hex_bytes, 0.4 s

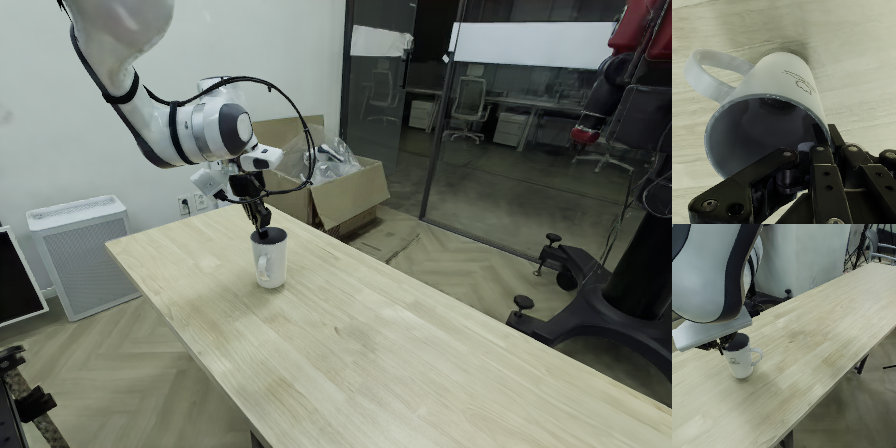R -159 389 685, 17 98 6, -58 5 81, 6. Camera 513, 2 46 89, 100 -4 0

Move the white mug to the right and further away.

5525897E4800800800FF6
